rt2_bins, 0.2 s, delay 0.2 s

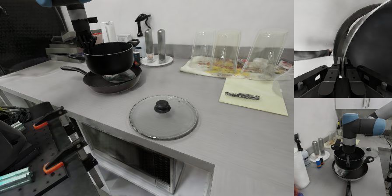R 526 181 167, 0 0 -100, 21 -98 0, 5. Camera 0 -468 350, 72 44 -54, 47 -88 -9

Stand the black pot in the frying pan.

0 128 128 120 128 128 128 254
